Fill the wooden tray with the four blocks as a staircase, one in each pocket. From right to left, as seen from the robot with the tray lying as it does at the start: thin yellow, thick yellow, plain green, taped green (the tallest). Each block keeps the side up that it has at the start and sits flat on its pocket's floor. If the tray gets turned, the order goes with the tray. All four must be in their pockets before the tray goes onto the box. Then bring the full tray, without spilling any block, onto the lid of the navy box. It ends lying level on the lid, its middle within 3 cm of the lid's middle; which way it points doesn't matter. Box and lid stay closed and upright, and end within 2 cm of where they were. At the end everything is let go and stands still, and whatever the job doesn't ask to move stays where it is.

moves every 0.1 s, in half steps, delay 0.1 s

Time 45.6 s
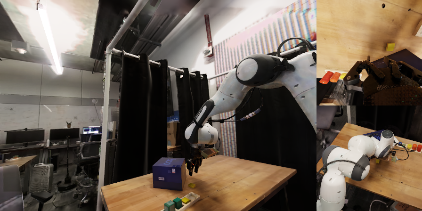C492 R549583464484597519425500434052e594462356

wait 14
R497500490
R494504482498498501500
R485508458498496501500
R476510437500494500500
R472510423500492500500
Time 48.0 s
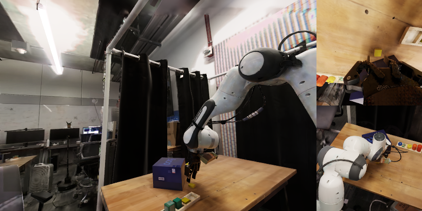C492 R542588450483597517429500429052e593460352

R497528492
R494526499
R493518501
R493512501
R493508501
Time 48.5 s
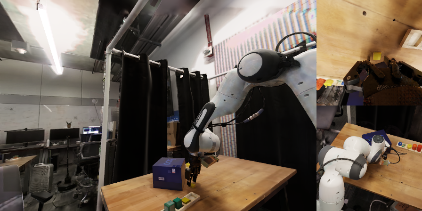C492 R542591450483597517429500429052e593461353

R493506501
R493506501501502502460
R494506499501502502460
R497506500500502500460
R500504500500502500460
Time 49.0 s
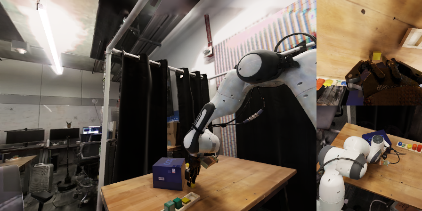C492 R541591450483597518429500430032e592461354

R502502499500500500469
R502500499500500500473
R502500499500500500473
R502500499500500500473
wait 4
R502486499
R502472499
R500432497
R502394496497504500490
R500368480493522498490
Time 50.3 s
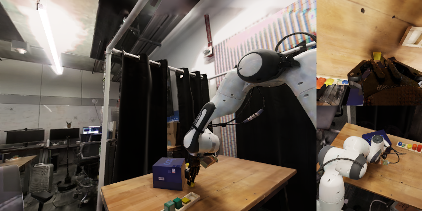C492 R541587450482597519428500431027e593460351

R500358467490538497490
R498386448488562494490
R503426452489558493490
R504456444488570491490
R510478454489556493490
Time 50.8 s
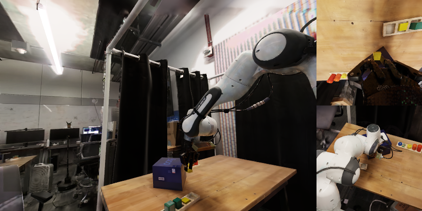C492 R537569444488598518409497458027e597455340

R511488449491570492490
R514490456494562492490
R511488446495578491490
R512486450495566491490
R507486441498578491490
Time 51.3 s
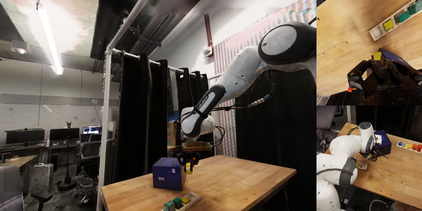C492 R536569436498598517400498500027e598454337

R510484451500566490490
R510486441503580490490
R513486452503566490490
R510498444505576491490
R509508440507588489490
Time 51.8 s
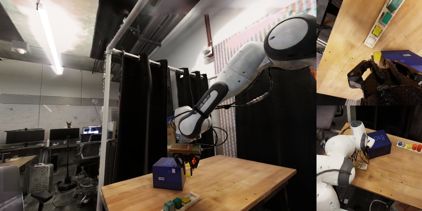C492 R534570427507598516411499545027e597453334

R510536444509582488490
R509558453509568488490
R512574473505544491490
R514582489504524492490
R511564504503512495490
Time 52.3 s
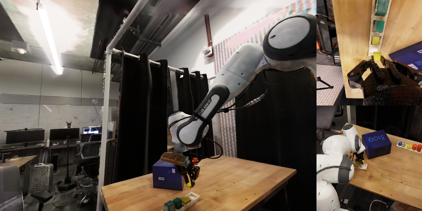C492 R534580418517597515435500576027e594454335

R507548509502506496490
R505522513
R507506515
R508496517
R506492518
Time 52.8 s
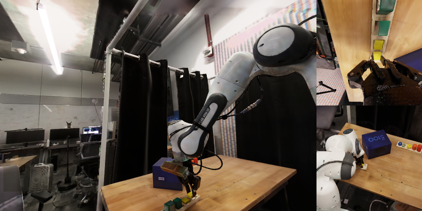C492 R534587417518597513437501578027e591455339

R506492518
R508494517
R505494513
R503494510
R501496507
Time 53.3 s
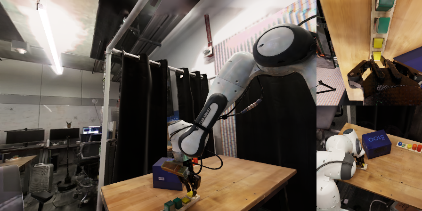C492 R535586418519597515437500578027e591456339

hold
hold
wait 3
R504502499
R507500502500498497490
R505504503
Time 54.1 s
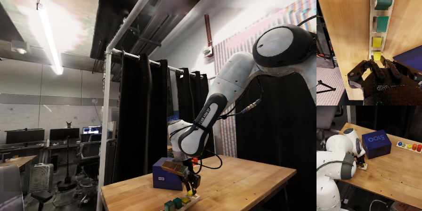C492 R535586419519597515437500577027e591456339

R504506502
R503512500
R500516500
R500516500
R498514501
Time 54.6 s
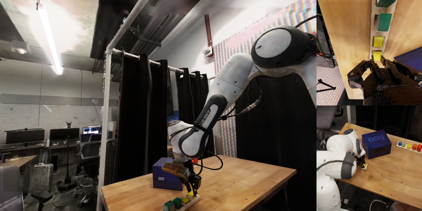C492 R536588419521597515436502577027e591456340

R497508502
R494502502
R492500503
R494500502
R494500502
R496500501
R496500501
R496500501
R496500501
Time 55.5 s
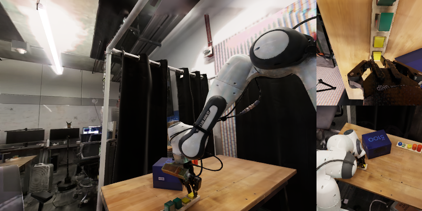C492 R536589419521597515436502577027e590456341

hold
hold
hold
hold
R502502496
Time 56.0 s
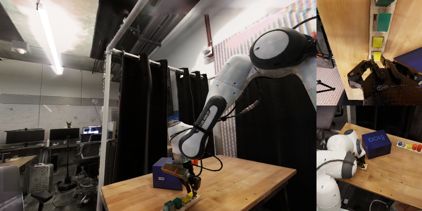C492 R535589420520597516436501577027e590456341

R502502496
R502502496
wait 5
R500498500500500500540
R500498500500500500540
R500498500500500500540
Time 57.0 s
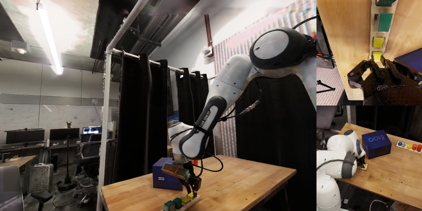C492 R536589419520597516436501577034e590456341

R500498500500500500540
R500498500500500500531
R500498500500500500523
R500498500500500500514
R500498500500500500506
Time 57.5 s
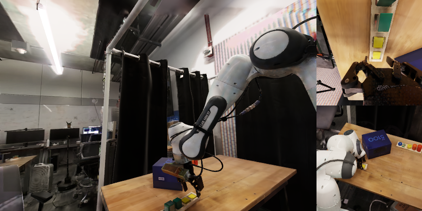C492 R536589419520597516436501577075e590456341

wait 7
R499490498
R499478498
R483462485495500507500
R471450472490500510500
R442456446481500518500
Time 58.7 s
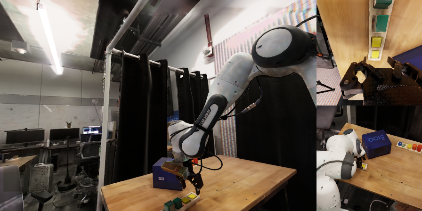C492 R533585419517597516437498578074e591455339

R420470423474498523500
R417486420473496524500
R424500425473496521500
R451522450481496515500
R469538471486496508500
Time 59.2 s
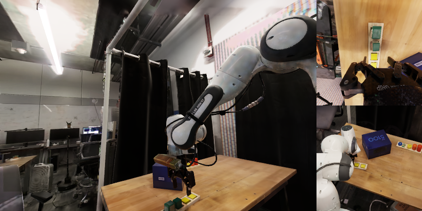C492 R520582407502600503438499578074e592455336

R483560485491496505500
R488578491495498504500
R489574496495498504500
R490562497
R492538499
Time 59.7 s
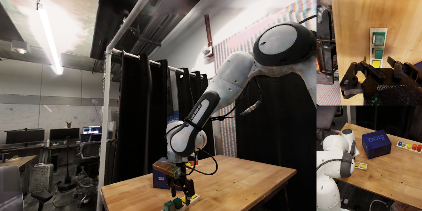C492 R518591405501600501437500578074e589456339

R493522501
R494512502
R494508502
R494508502498498501460
R494508502498498501460
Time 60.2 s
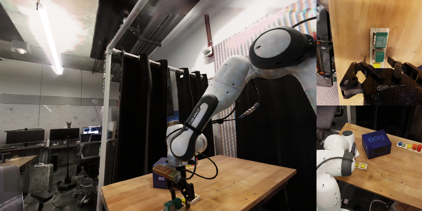C492 R518593405501600501437500578072e588457341

R496508501498498501460
R496506501498498501460
R496502501498500501460
R496504501498500501460
R496504501498500501460
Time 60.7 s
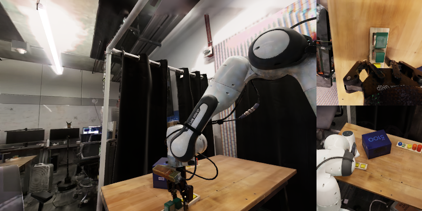C492 R518594405500600500437500577054e587457341

R496504501
R497504500
R497504500
hold
R500490500
R500478500
R500440500
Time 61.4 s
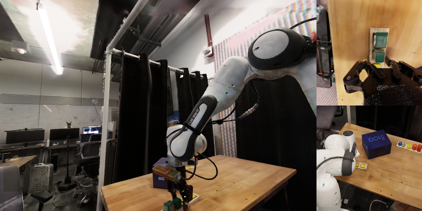C492 R517594405500600500437500577054e588457340

R502402499
R507360502
R512330503
R514322522
R515328539
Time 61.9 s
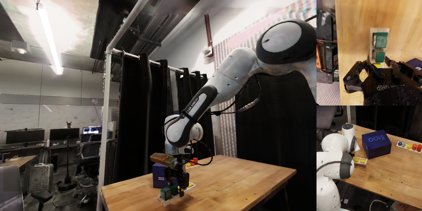C492 R515572409498600500436499577054e591455337

R513366571
R509400599
R506442625496500495490
R500470642495502494490
R494488652495502494490
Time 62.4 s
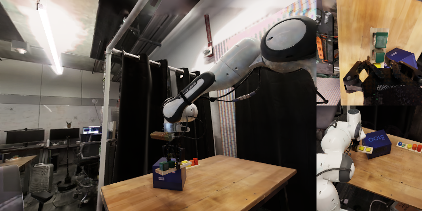C492 R515558428497600501436497577054e591457341

R491494657497502492490
R488492657497500492490
R488486657498500494490
R490484640499500493490
R491484624499500493490
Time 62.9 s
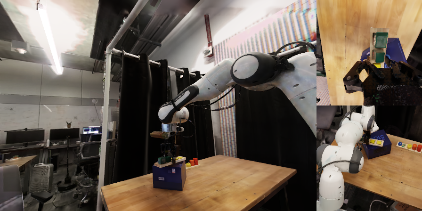C492 R512560453497600500436498577053e583466357

R495488591499502493490
R498492565499502493490
R501490537499502493490
R506486518499500493490
R511478507499500493490
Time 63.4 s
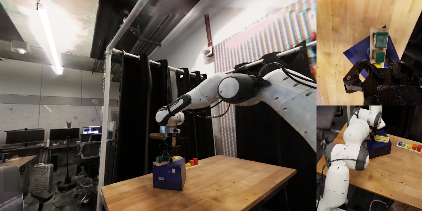C492 R510563466497600500436499577054e578476367

R514476502499500493490
R516474500499502493490
R514474499499502493490
R514474499501502494490
R513478500501502494490
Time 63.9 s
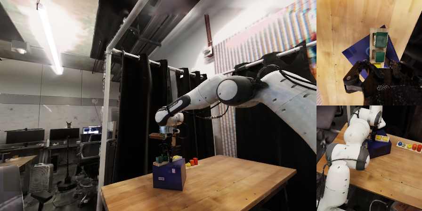C492 R510562466498600499436500577053e578477368

R512484499
R508490497
R505494496
R505496496
R505498496
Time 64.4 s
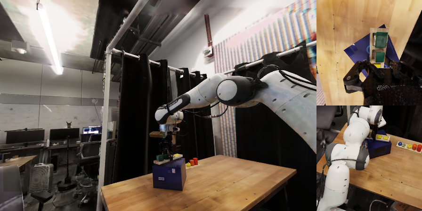C492 R511560466500600499436501577053e577477367

R503498498
R503500498
R502500496
R502502496
R502502496
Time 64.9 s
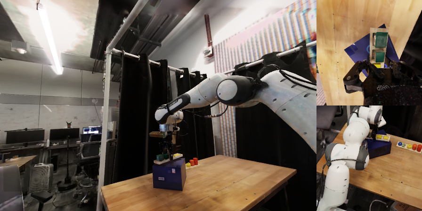C492 R511560466500600499436501577053e577477367

R502502496
R502502496
hold
hold
hold
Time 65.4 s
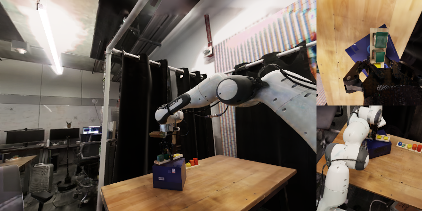C492 R512560466500600499437501577053e578476367

hold
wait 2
R497506502
R497512502
R497518502
R497520505
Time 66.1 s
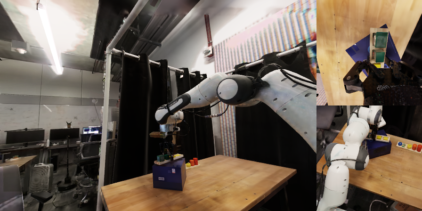C492 R512561465501600498437502577053e578476367

R495520507
R493520508
R495516509
R495514509
R495512509
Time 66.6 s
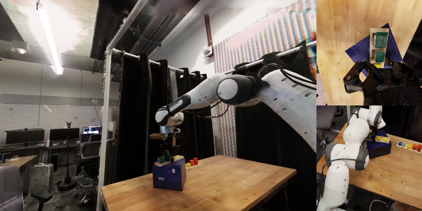C492 R512563465501600498437502577053e578476367

R495512509
R495512509
R495512509
R495512509503500500523
R495510507503500500522
R497510505500500500523
R498508504500500500517
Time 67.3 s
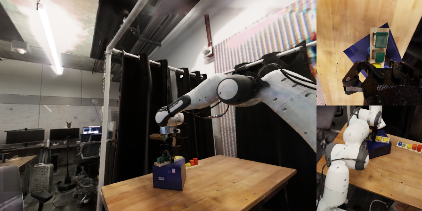C492 R512564465500600500437501577067e578476367

R497504502500500500508
R497498502
R497496502
R497496502
R497496502
R498496504
R500496503
hold
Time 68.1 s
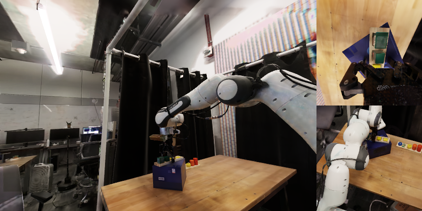C492 R511564466500600500437500577075e577477367

R500486500
R500472500
R502448499
R503426495
R507416492
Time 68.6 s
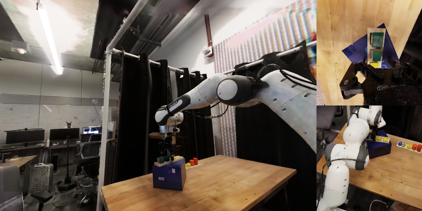C492 R511559467499600501437499577075e577476367

R507414489
R509432488
R507452487
R507476487
R510488487
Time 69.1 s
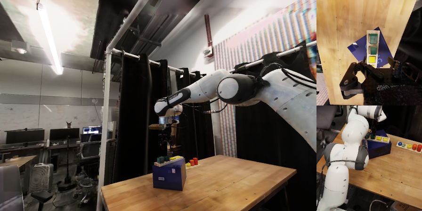C492 R510547468499600502437498578075e578476366

R510494487
R510496487
R509496488
R509496488
R507496489
R504496492
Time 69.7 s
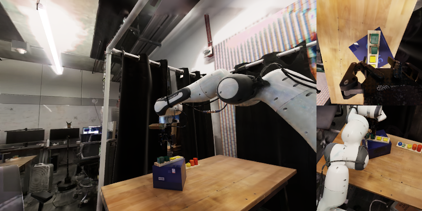C492 R511547467500600500437500578075e578476366

R502496493
R501496494
hold
hold
hold
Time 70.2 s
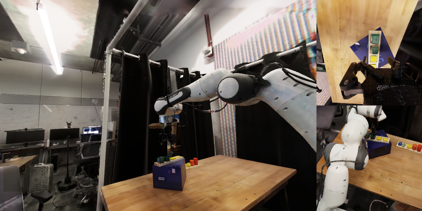C492 R511546466501600500437501578075e578475366

hold
hold
hold
hold
hold
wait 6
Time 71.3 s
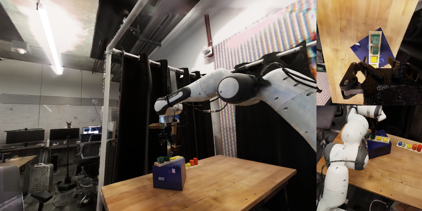C492 R511547466501600499437501578075e578475366

hold
hold
hold
hold
hold
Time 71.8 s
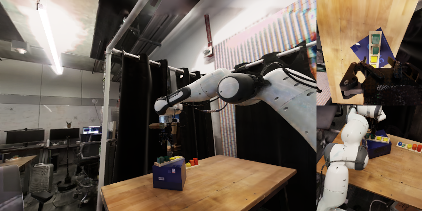C492 R512547466501600499437501578075e578475366

done
